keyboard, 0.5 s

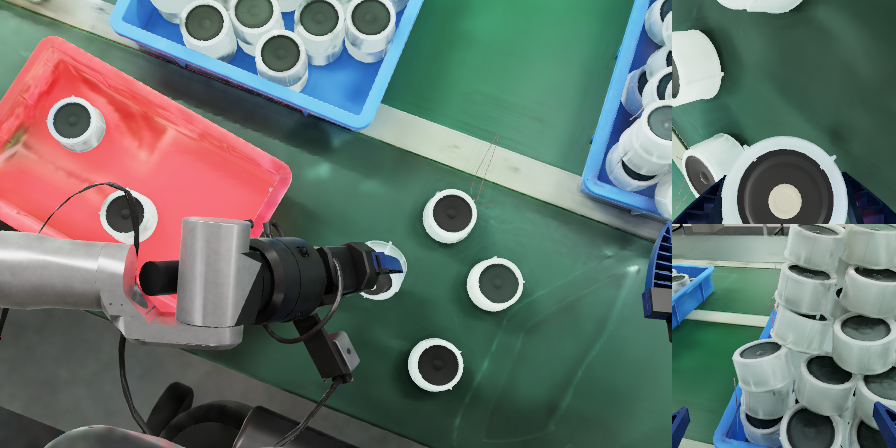R 390 810 114, 7 29 95, 99 5 -9, 102. L 46 983 98, 59 80 11, -77 60 -22, 62. Camera 1047, 0 99 16, 100 0 0

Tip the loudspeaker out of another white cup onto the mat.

L> d19 f11 s6 i29 e41 j4 x16
